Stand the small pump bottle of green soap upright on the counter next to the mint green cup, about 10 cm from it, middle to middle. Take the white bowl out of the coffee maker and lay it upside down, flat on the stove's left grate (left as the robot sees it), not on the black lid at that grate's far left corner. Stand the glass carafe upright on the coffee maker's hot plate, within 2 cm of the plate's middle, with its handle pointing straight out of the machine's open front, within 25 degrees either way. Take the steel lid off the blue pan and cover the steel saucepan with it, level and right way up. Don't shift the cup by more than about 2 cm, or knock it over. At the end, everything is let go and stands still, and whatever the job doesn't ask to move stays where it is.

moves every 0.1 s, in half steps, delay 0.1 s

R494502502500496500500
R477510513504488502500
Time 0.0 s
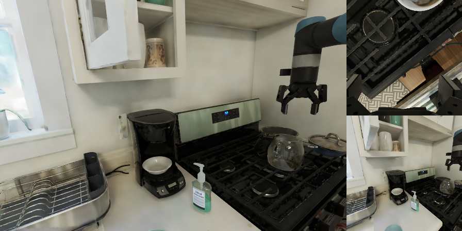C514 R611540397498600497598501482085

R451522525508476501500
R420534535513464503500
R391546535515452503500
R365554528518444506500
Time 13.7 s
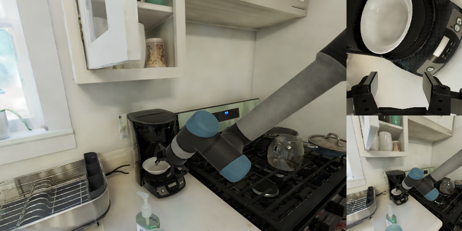C514 R488586394458573553569564466051

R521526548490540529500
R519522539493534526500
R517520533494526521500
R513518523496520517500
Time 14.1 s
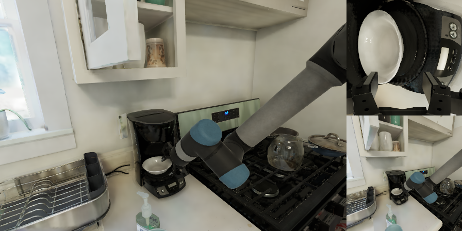C514 R491589402458568560545573448051

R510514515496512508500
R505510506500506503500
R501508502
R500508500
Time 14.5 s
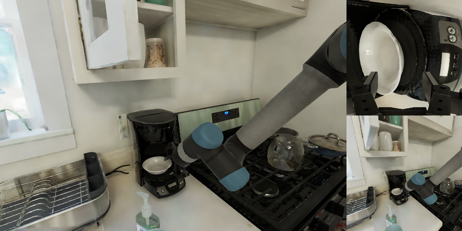C514 R493590405459567562537574444051

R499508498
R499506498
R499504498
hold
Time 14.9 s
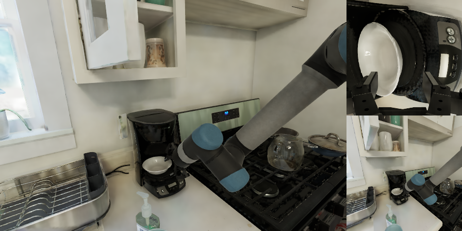C514 R493591405459567562537574444051

hold
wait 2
R494508508500500500485
R489516515500500500485
R484522521500500500486
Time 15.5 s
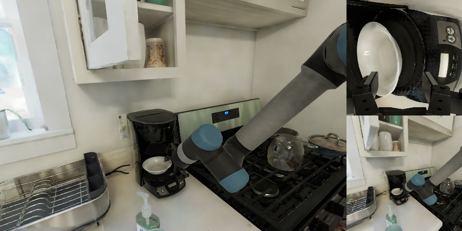C514 R492592406459567562537574444043

R485522520
R485520523
R488520523
R490516519
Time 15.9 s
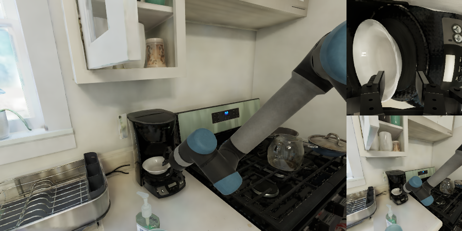C514 R489596409459567562537574444036

R490518519500500500494
R489518522498500501494
R488522526498500501494
R489520522
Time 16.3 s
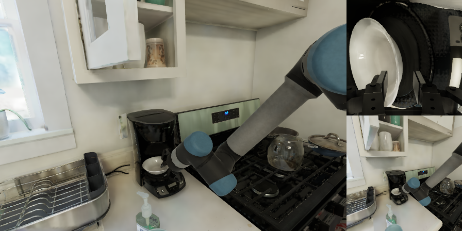C514 R487599412459567562537574444030

R494512515
R499504508
R501498504
hold
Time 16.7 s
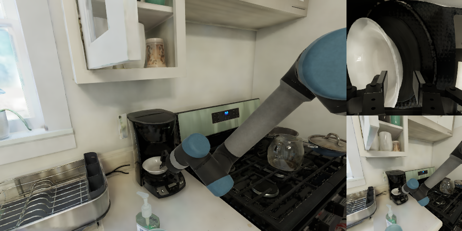C514 R486601414459567562537574444030

R501500504500500500470
R501500502500500500470
R501500502500500500472
R500498500500500500487
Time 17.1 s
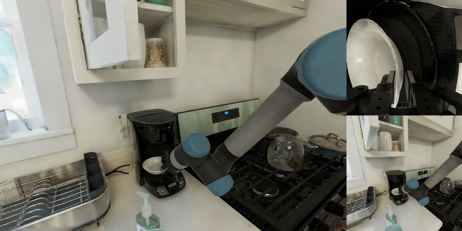C514 R486601414459567562537574444009

R500498500500500500495
R500498500500500500495
R500498500500500500495
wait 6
R507486489500500497495
R513472479499498493495
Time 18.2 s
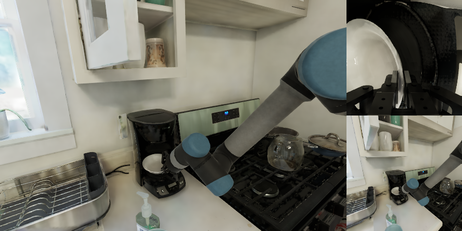C514 R486601414459567562537574444005

R529450460496494480495
R539438450493492469495
R543442452491490461495
R538458461491488461495
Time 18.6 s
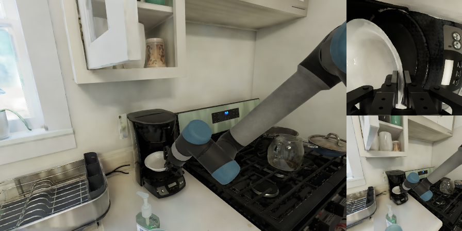C514 R491592408467574558549566443005

R535470466491486458495
R533470468491488458495
R533468468491488458495
R531466469491488458495
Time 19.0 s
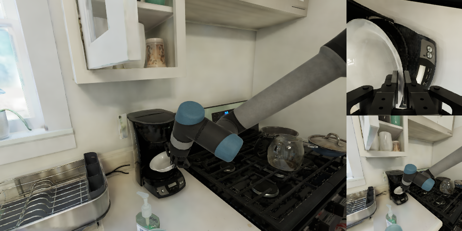C514 R498586402484584552568547444005

R533466468491488458495
R531466469491488458495
R531466469491488458495
R531466469491488458495
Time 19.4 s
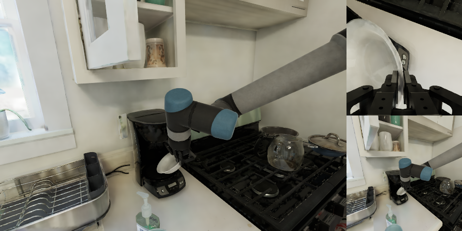C514 R505581396504589546582523447005

R531466469491488458495
R531466469490488459495
R519480479494492474495
R508494491498496488495
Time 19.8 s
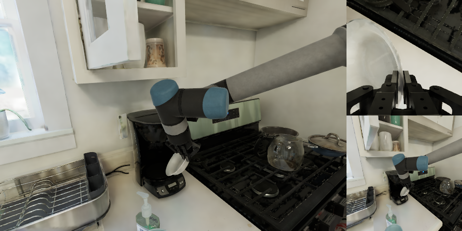C514 R511574391524588542588498453005

R499506498
R499506498
R499506498
R499506498
R499504498
